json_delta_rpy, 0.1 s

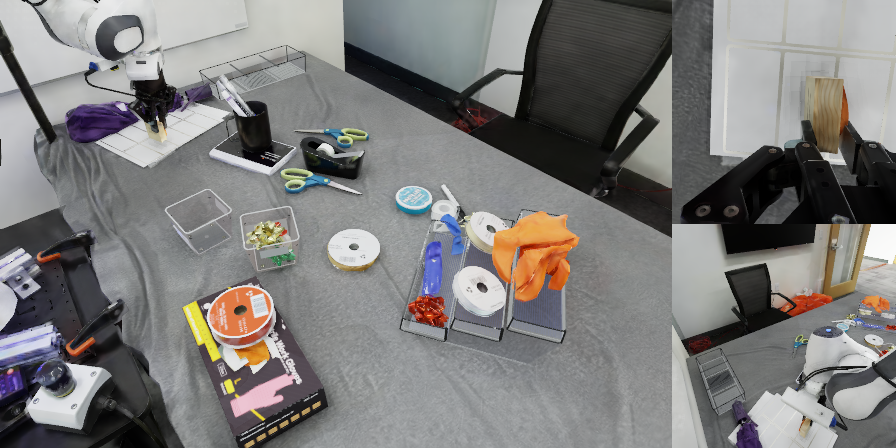R 462 407 64, -7 15 -99, 93 37 -1, 24. Camera 234 -709 631, 42 61 -67, 80 -60 -4

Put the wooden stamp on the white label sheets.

{"arm": {"grip": 0.00}}
